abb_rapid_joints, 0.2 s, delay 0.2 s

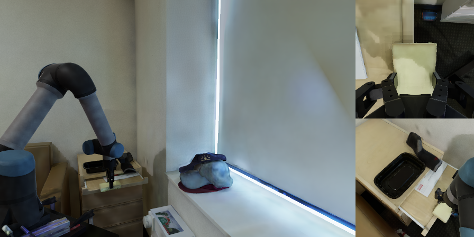R joints -184 -52 116 -154 -90 33, 538 99 -18, 0 0 -100, -59 -81 0, 53. Camera -392 -802 524, 89 44 -12, 45 -90 1
MoveAbsJ [-183.8,-52.4,116.3,-153.8,-90.0,32.5], vmax, fine, tool0;
g_MoveTo 53.5;

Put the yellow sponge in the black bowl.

MoveAbsJ [-180.2,-57.1,111.0,-144.0,-90.0,36.2], vmax, fine, tool0;
g_MoveTo 13.2;
